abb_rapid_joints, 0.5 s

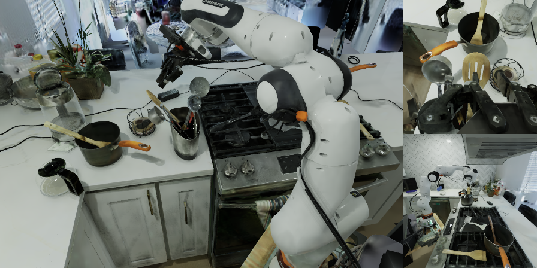R joints -27 14 3 -85 43 99 88, 663 -104 290, 30 62 -73, 88 -48 -5, 36. Camera 0 452 769, 49 -58 -65, -77 -64 0
MoveAbsJ [-26.9,13.9,3.5,-85.1,42.8,99.0,88.1], vmax, fine, tool0;
g_MoveTo 36.4;

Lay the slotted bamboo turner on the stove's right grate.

MoveAbsJ [-29.2,11.2,1.2,-97.2,43.4,102.3,78.8], vmax, fine, tool0;
g_MoveTo 36.1;
